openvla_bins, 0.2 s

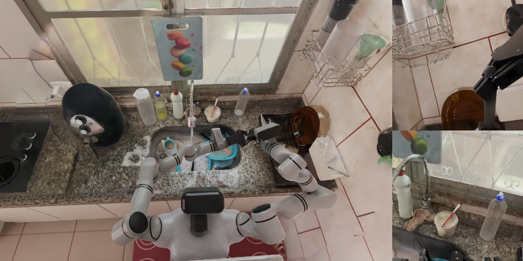R 270 2 1016, -20 -37 91, 94 -35 6, 8. L 275 26 1070, 96 -25 14, 28 91 -30, 12. Camera 1150, 0 -53 -85

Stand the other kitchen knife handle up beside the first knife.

128 128 128 128 128 128 0 128 128 128 128 128 128 0
